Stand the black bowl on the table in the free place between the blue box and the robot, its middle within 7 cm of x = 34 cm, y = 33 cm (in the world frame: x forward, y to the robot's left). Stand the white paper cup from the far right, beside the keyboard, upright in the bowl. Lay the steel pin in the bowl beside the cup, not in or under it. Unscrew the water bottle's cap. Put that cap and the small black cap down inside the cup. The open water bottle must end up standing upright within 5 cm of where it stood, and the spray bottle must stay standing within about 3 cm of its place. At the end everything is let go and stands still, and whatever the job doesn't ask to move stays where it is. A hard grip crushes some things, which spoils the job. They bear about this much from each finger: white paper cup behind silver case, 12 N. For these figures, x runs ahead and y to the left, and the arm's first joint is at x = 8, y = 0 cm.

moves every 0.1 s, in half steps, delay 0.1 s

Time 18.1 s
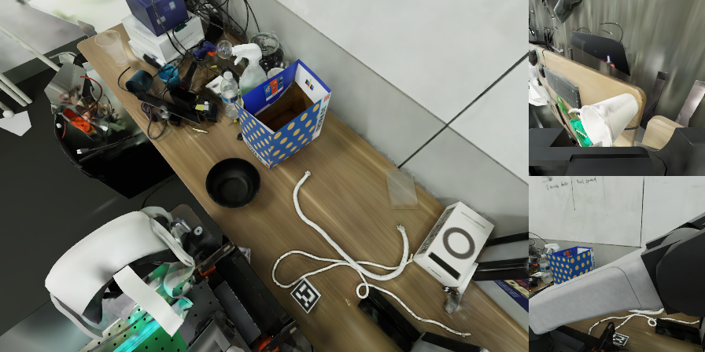C566 R606666122548576457443565551048

R525514487
R523514488
R520512491
R517512494
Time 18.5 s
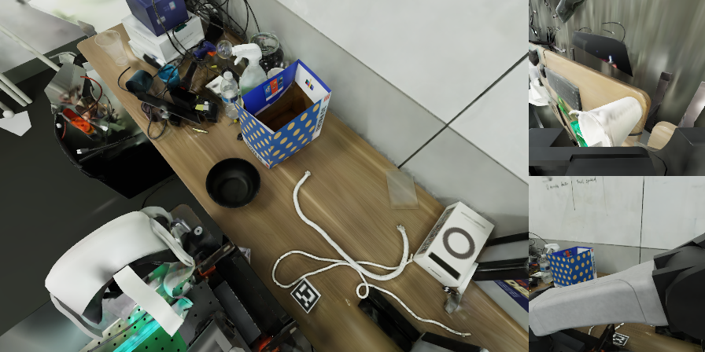C566 R609669120550575456444566550048

R512508498
R507506502
R503506508
R501506508
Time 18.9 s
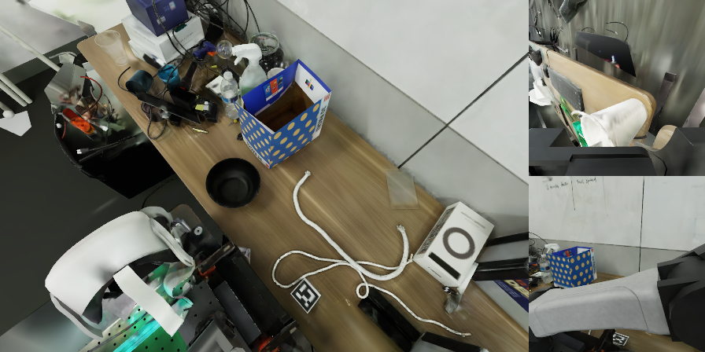C566 R611669118551573455445568549048

R501506508
R501508508
R500506506
R499506503
R499506503
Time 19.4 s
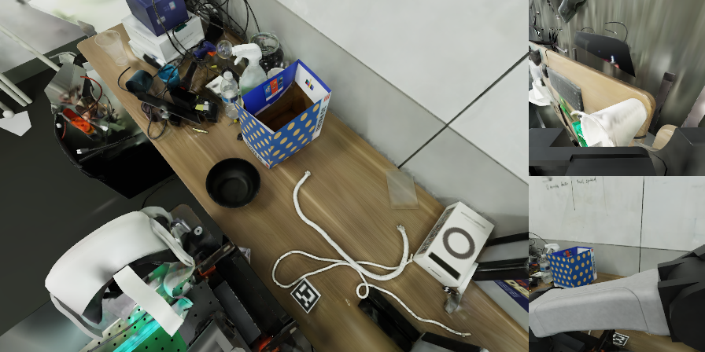C566 R611669118550574455445567549048

R499506503
R499504503
hold
hold
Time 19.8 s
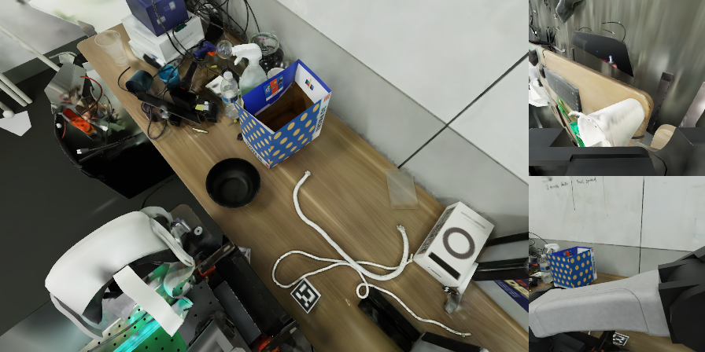C566 R610670118549575456444566550048

hold
R489506510506500506495
R479512520511500513495
R470514529517500519495
R467510533518500521495
R470502529517500518495
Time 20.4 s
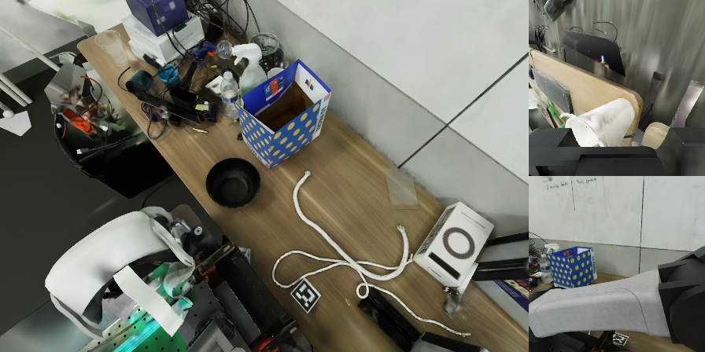C566 R608672121545580460440560554038

R473498526514500516495
R481490519510500511495
R491480510506500506495
R498480505503500503495
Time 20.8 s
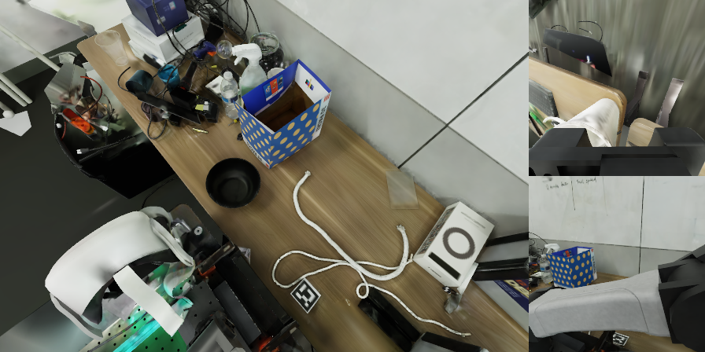C566 R603675125538586467436550558028

R501482502501500502495
R501488502500500500495
R501492502500500500495
R501492502500500500495
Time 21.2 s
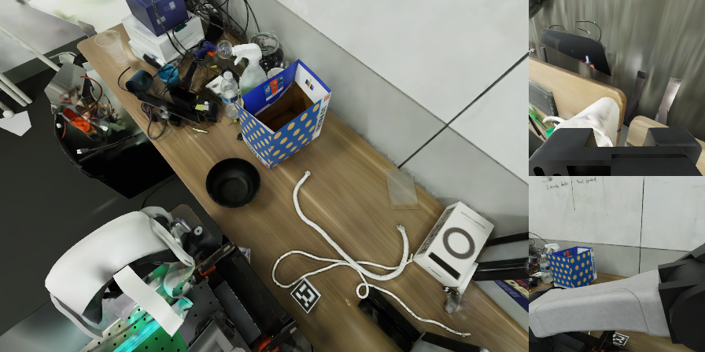C566 R603673125537587467435549558016

R501492502500500500495
R503492501499500498495
R504490499497500499496
R502492499497500499495
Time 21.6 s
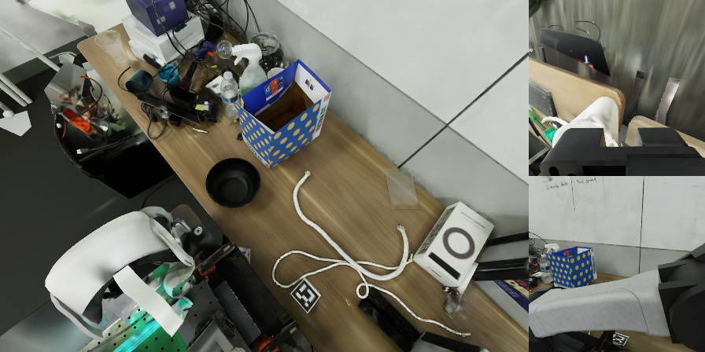C566 R603673125536587468435549558006

R502492499
R502492499
R502492499
R502494499499500498509
R502492499
R502492499
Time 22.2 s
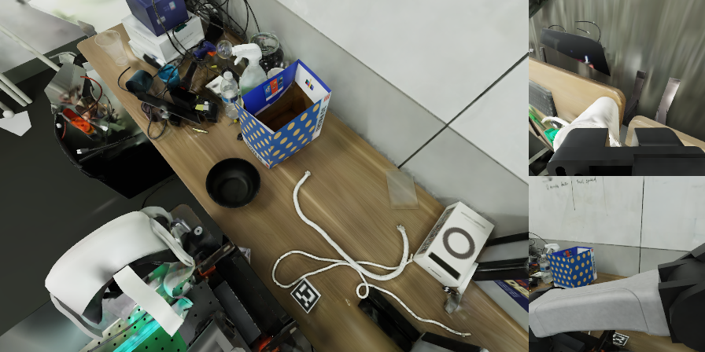C566 R603673125536587468435549558004

R502494499
R502492499
R502492499
R501492497
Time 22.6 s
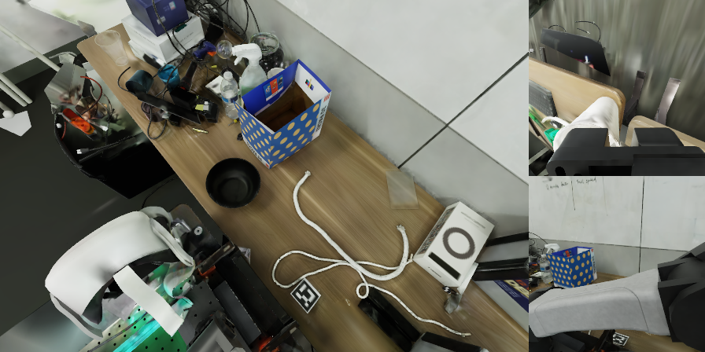C566 R603673125537587468435549558004

R502494499
R502494499
R502494499
R502494499
R502494499
R502494499
R502494499
R501494497
R501494497
R501494497
R501494497
R501494497
R501496497
R501494497
R501496497
R501494497
R501496497
R501496497
R500464500497500499500
R496434501497500497500
R488408508
R481398517
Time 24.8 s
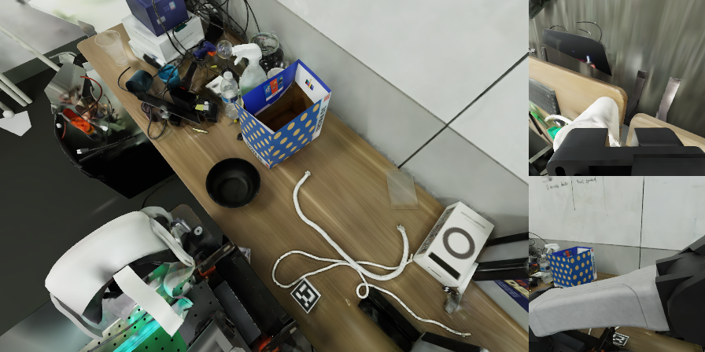C566 R603667125537587467436550558004

R457414536501496504500
R437438551508494512500
R408468576516492522500
R390482593522490528500
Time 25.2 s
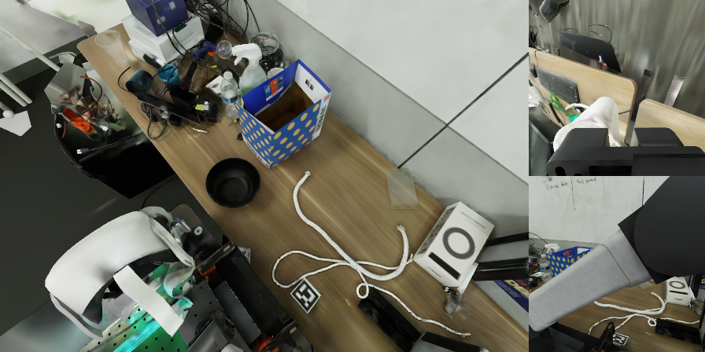C566 R599646129540585465437553556004

R374490607526488533500
R371482610526486533500
R379482616523484530500
R388482622522482526500
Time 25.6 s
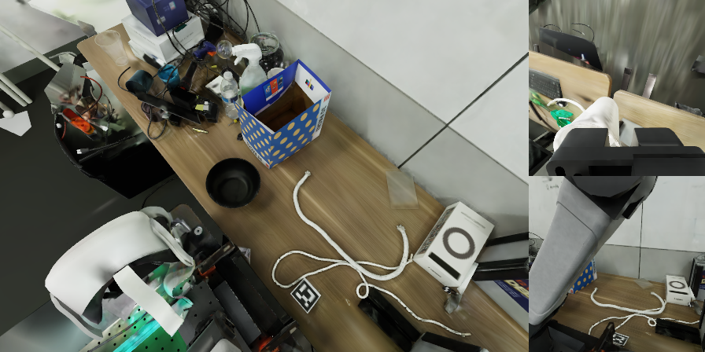C566 R582637144530592473429540558004

R405498641519476525500
R419512657519472523500
R425526681519464525500
R424534691520458527500
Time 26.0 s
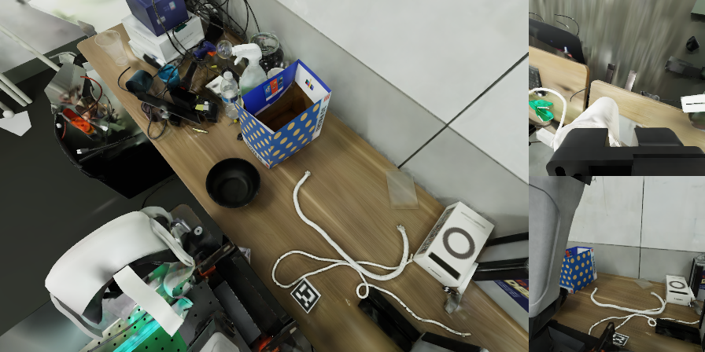C566 R568631164524595481421530553004

R418540685518458528500
R415542676516456528500
R433546673513452525500
R452546673510446524500
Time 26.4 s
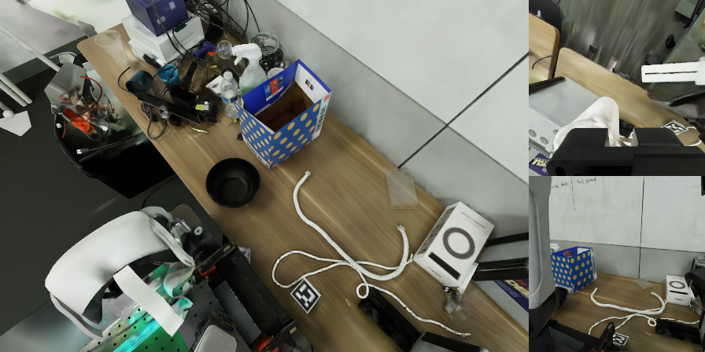C566 R558632194517598492408519536004

R476542680507438519500
R487536682505432515500
R483532684502430512500
R474530681501430510500
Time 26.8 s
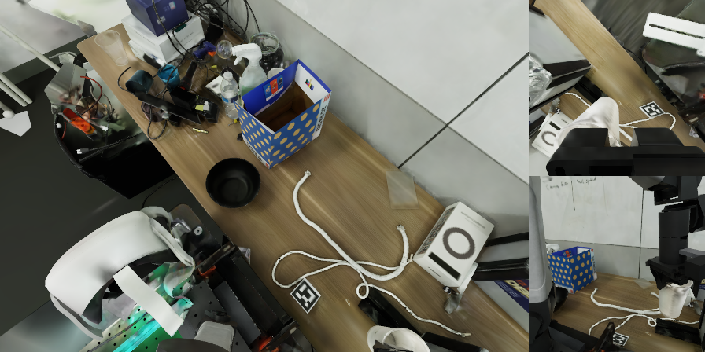C566 R556634225513599499401513502004

R455530676499430511500
R444532674499432511500
R427532667498432511500
R416532660497432510500
